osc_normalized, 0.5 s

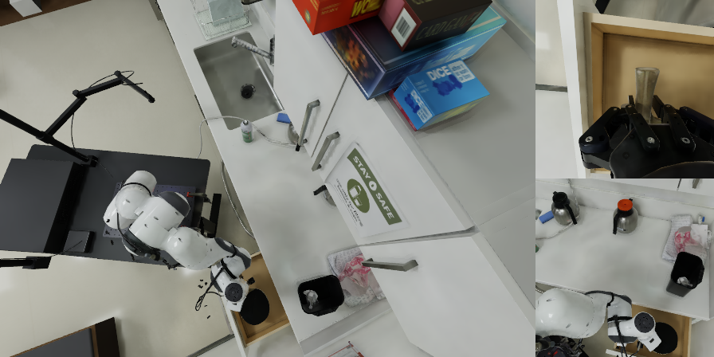R 459 -344 -40, 1 -3 -100, 84 54 -1, 37. Camera 576 -192 1296, -2 31 -95, 100 6 0

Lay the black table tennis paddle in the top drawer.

[0.022, 0.049, -0.303, 0.000, 0.000, 0.000, 0.99]
